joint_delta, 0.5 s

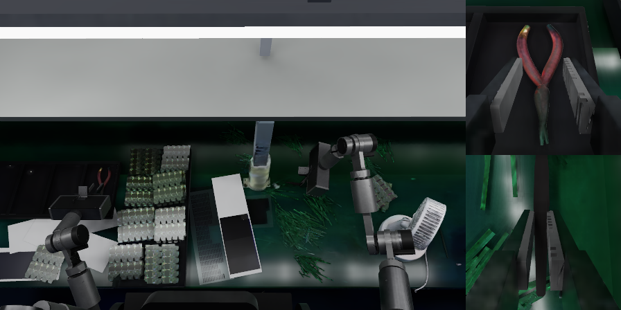R joints 151 -74 -111 -55 40 108 -68, 498 -291 44, 3 19 -98, 99 -17 0, 8. L joints -85 -107 79 -129 0 70 20, 479 441 66, 79 0 -62, 0 -100 0, 27. Camera 32 -43 1169, 46 0 -89, 0 -100 0

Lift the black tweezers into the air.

R507500502494501512504492 L488502504484506527495501
